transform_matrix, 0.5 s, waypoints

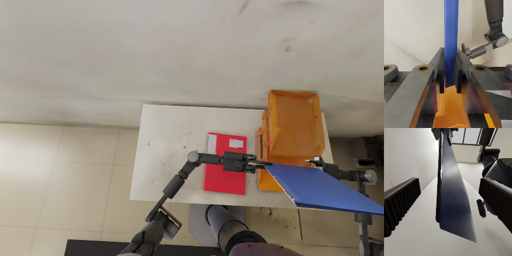R 339 -273 312, 1 90 44, -100 4 -5, 74. L 353 -99 316, -10 -98 19, -92 1 -40, 10. Camera 265 226 1119, 29 2 -96, 4 -100 0
right matrix: 0.059 -0.998 0.011 0.339 0.436 0.036 0.899 -0.273 -0.898 -0.048 0.437 0.312; gripper: 0.074
left matrix: -0.391 -0.915 -0.097 0.353 0.213 0.013 -0.977 -0.099 0.896 -0.402 0.190 0.316; gripper: 0.010

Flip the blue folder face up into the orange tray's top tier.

right matrix: 0.395 -0.913 -0.105 0.341 0.288 0.015 0.957 -0.336 -0.872 -0.408 0.269 0.327; gripper: 0.075
left matrix: -0.390 -0.915 -0.097 0.353 0.213 0.013 -0.977 -0.099 0.896 -0.402 0.190 0.316; gripper: 0.000
